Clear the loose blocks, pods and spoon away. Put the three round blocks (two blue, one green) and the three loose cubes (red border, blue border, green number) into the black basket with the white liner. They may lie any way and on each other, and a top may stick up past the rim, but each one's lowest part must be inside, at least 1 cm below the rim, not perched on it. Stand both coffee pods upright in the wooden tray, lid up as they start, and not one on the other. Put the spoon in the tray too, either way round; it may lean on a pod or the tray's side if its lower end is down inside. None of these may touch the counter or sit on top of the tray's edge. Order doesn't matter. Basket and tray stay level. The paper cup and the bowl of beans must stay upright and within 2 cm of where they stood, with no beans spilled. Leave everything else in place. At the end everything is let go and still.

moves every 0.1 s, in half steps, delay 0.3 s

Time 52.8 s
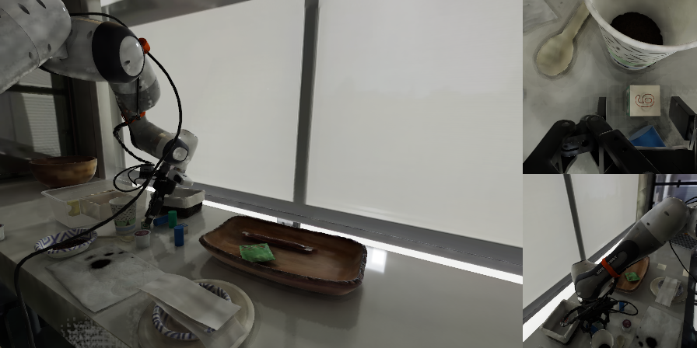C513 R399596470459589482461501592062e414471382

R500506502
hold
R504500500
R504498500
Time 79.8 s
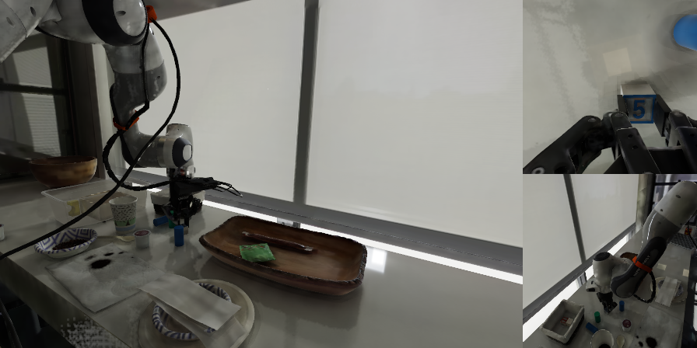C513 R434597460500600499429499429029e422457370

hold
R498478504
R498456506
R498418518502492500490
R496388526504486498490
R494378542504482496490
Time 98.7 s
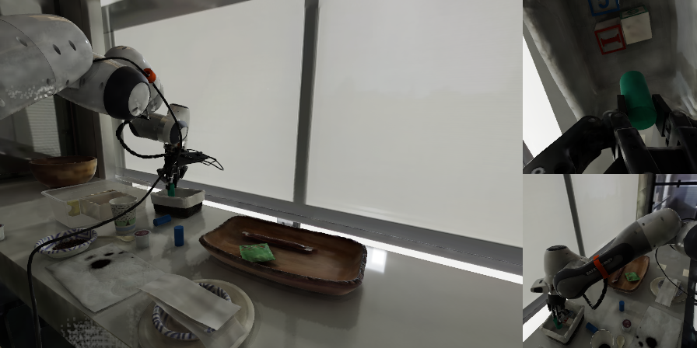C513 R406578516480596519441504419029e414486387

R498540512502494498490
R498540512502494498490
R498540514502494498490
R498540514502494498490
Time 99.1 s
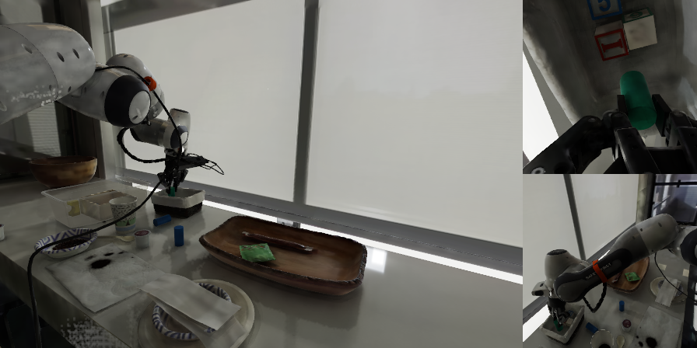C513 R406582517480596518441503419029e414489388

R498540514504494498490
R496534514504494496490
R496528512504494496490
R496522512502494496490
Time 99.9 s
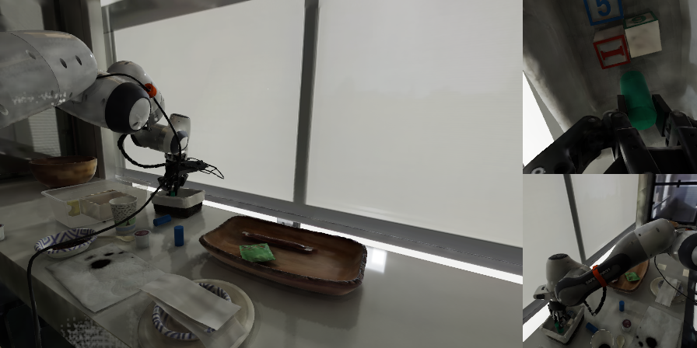C513 R406586517480596518441503419029e414493389

R496512506
R498504504
hold
R500494498
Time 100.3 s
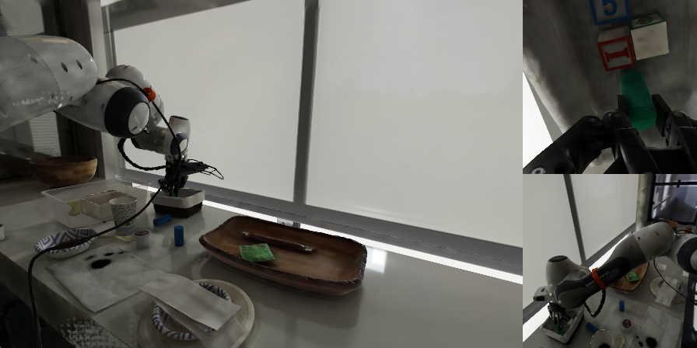C513 R405588518481596519443505418029e413495389

R500494496
R498498494
R498498494
R500498494
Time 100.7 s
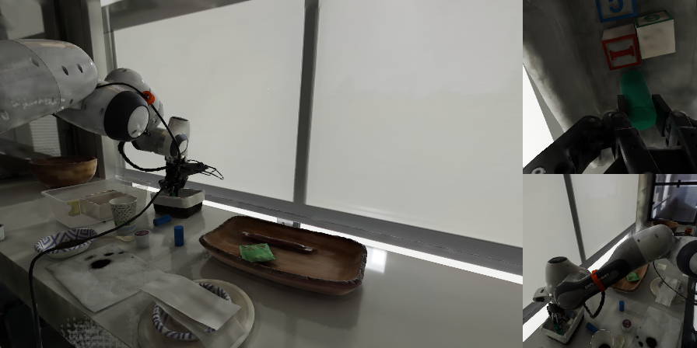C513 R406589519481596520443505418029e412497390

R500498494
R500498496
R500498496
R500498496
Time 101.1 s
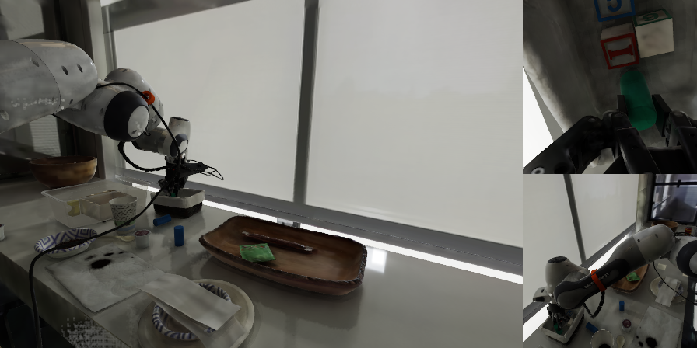C513 R405589519480596519443505418029e412496390

R500498496
R500498496
R500498496
R500498496
R500498496
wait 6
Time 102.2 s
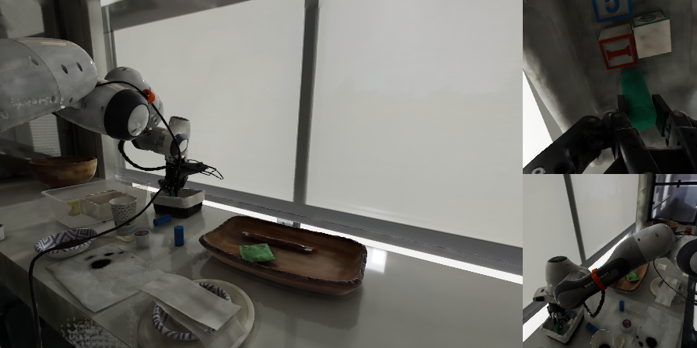C513 R405588518480596519443504418029e412496390

hold
R500500502500500500526
R500500502500500500526
R500500502500500500526
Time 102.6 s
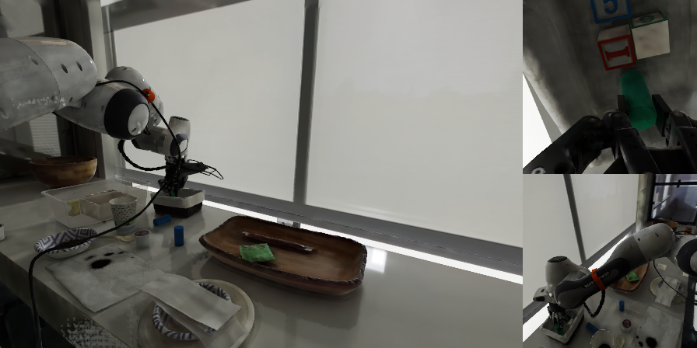C513 R405588518480596519443504418029e412496390

R500500502500500500518
R500500502500500500508
hold
hold
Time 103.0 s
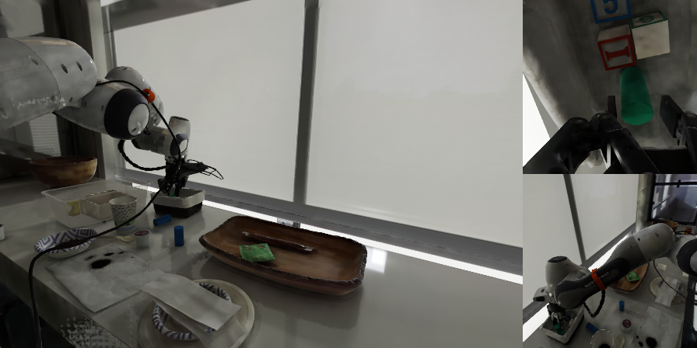C513 R405588518480596519443504418051e412496390

hold
hold
hold
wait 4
R500480500
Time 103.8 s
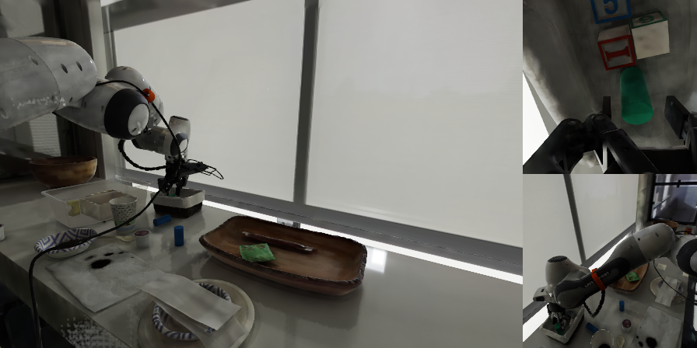C513 R405588518480596518443504418054e412495390

R500456498
R502440492498510498500
R502432482494520498500
R504436468488534496500
R508446456482544494500
R510458446480548494500
R512464440480550494500
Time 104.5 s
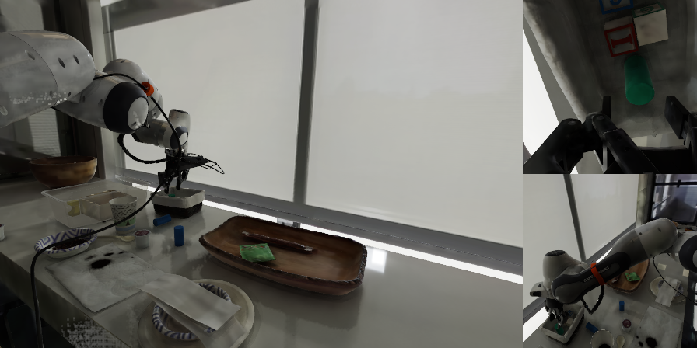C513 R406580519481596520440504420054e412491389

R514472434480552496500
R516478430480554496500
R518484426480554498500
R516488424480554498500
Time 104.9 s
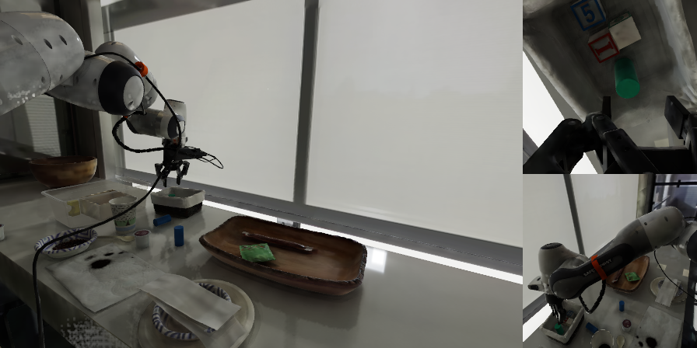C513 R407573515486598515424500435054e411483387

R516492422480552500500
R514496422480552502500
R514500422480552502500
R514502422482552502500
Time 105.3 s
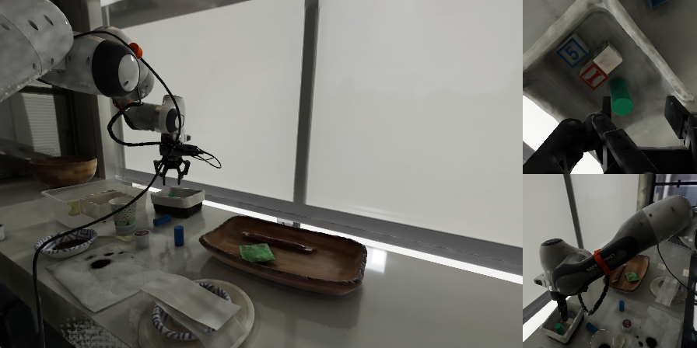C513 R409571507490599510410495457054e410476385

R512506422482554504500
R510508422482554504500
R508512424482552506500
R506514426484552506500
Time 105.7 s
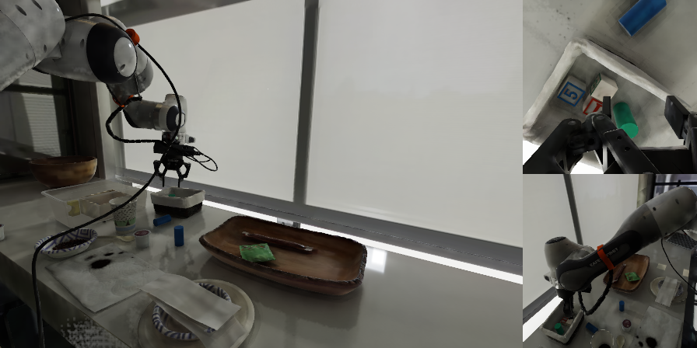C513 R412571499489599503402490480054e410471383

R504522428484552508500
R502526432484554508500
R500534440486554510500
R500536448488550508500
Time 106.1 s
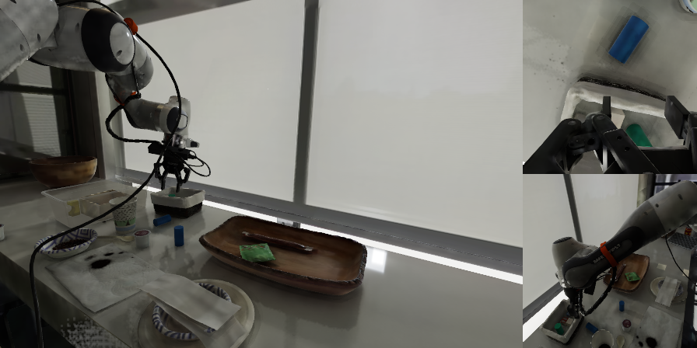C513 R413574491485599498401485506054e411467380

R500528462494538506500
R498526472496526502500
R496522480500516500500
R494520484500512498500
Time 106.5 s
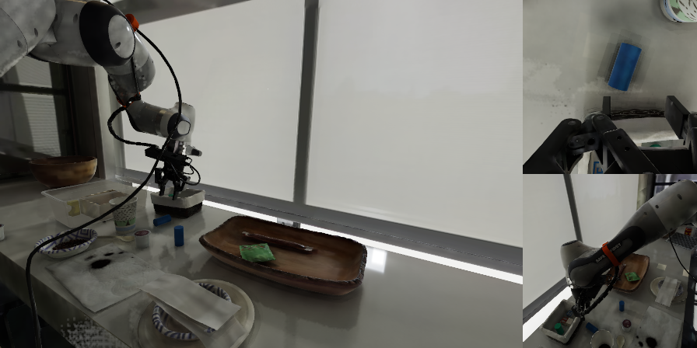C513 R413579484479598495407481530054e411465379

R494520486502510498500
R494522486502508498500
R494522488502506498500
R494522488502506498500
